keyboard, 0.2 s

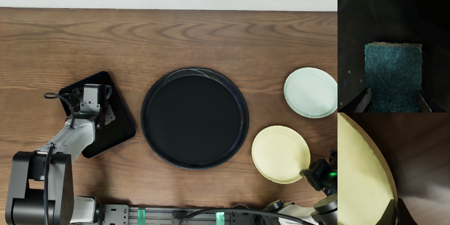R 411 891 101, -29 92 26, 67 39 -63, 3. L -248 882 299, -21 88 43, 90 0 43, 40. Camera 915, -1 95 32, 100 1 0

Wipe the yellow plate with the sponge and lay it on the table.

R> z23 L> z30
